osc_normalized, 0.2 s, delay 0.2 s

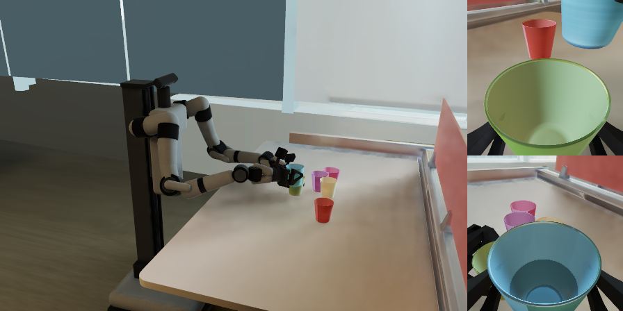R 652 -75 154, 62 77 -17, 78 -62 6, 70. L 644 20 60, 55 -82 -17, -83 -56 0, 67. Base. Camera 892 -1690 821, -28 90 -34, 95 30 0

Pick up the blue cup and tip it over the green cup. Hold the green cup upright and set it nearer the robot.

[-0.001, -0.066, -0.178, -0.001, 0.013, -0.016, -0.44, 0.001, 0.006, -0.020, 0.002, 0.009, 0.003, -0.36, 0.000, 0.000, 0.000]
